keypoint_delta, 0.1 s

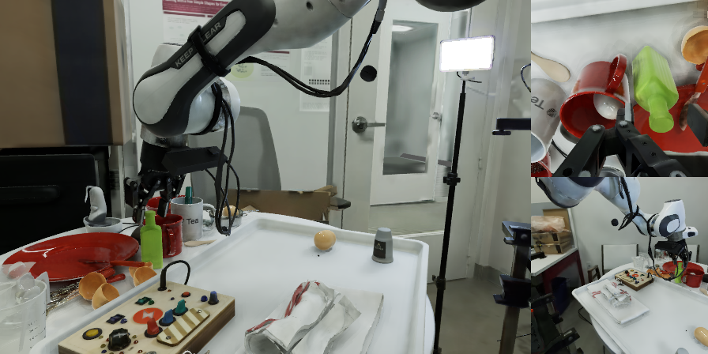R -237 216 708, -25 95 17, -54 1 -84, 57. Camera 328, 0 18 98, 100 -1 0

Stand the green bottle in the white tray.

R499503500503500504497499498
